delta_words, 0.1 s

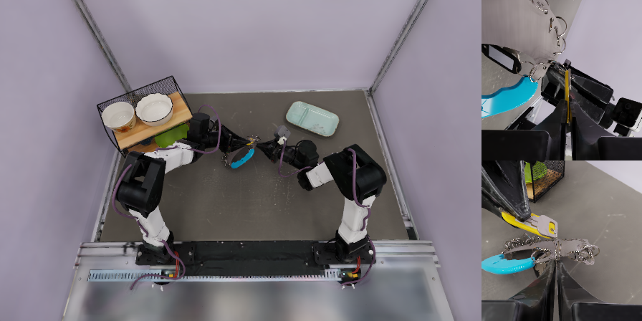R 47 846 539, -84 -1 54, 54 -3 84, 4. L -7 812 534, 83 40 38, 25 -89 39, 4. Camera 960, -3 87 49, 100 3 0

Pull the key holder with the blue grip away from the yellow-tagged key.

R up 8 away 1 tipaway 1 tipleft 1 close 4 L left 3 down 4 away 2 ccw 1 tipleft 1 close 4
